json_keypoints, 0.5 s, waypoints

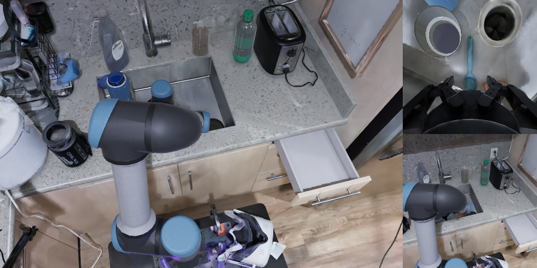R 501 -62 55, 0 0 -100, 46 -89 0, 85. Camera -204 -2 1251, 47 -14 -87, -28 -96 0
{"arm": {"points": [500.6, -62.2, 175.1, 476.4, -15.7, 55.2, 524.6, -108.5, 55.0]}}

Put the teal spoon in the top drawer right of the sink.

{"arm": {"points": [511.8, -56.5, 158.8, 500.6, -35.2, 38.9, 522.2, -77.3, 38.7]}}
